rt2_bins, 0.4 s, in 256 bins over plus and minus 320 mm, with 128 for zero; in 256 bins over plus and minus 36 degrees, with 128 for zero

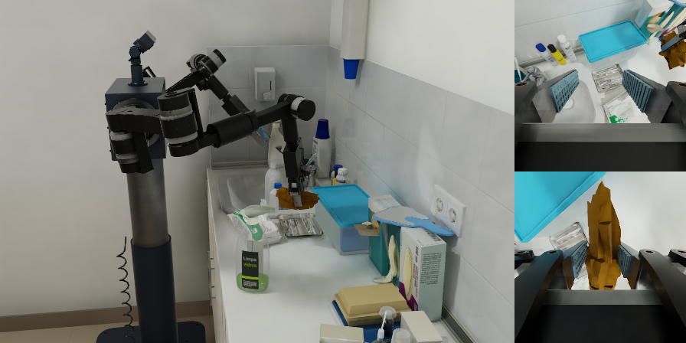R 521 -294 212, 18 19 -96, -40 -88 -25, 41. L 451 5 324, 64 -24 -73, -35 -94 0, 65. Camera 172 -1770 857, 13 93 -34, 99 -14 0

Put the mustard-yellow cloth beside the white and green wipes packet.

0 127 124 127 125 127 127 164 128 128 128 128 128 128 55
